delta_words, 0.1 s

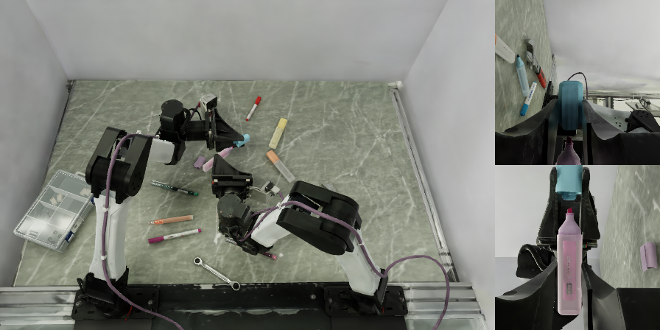R -50 820 511, 2 0 100, 1 100 0, 23. L -1 818 584, 100 2 9, 2 -100 0, 23. Camera 950, 2 85 52, 100 -3 0

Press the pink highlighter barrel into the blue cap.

R right 0 tipaway 0 close 23 L right 1 away 2 cw 1 close 23
